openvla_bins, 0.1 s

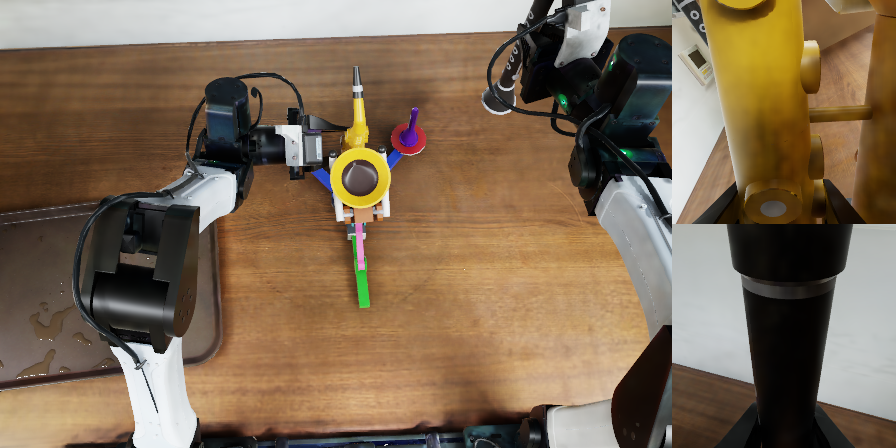R 253 -249 714, -30 -80 52, 95 -29 9, 22. L 19 -118 816, 99 -5 10, 4 99 10, 35. Camera 890, 0 -36 -93

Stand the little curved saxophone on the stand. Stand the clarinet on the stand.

128 128 128 128 128 128 23 128 128 128 128 128 128 56
